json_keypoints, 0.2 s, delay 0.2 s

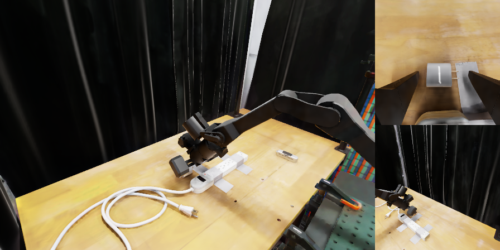R 595 83 38, 60 -3 -80, -4 -100 1, 81. Camera 150 508 513, 65 -61 -45, -67 -74 3
{"arm": {"points": [522.6, 87.2, 133.1, 597.1, 133.6, 36.9, 593.0, 32.6, 38.1]}}

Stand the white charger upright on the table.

{"arm": {"points": [527.8, 86.1, 120.6, 601.3, 115.1, 24.3, 598.5, 48.4, 25.2]}}
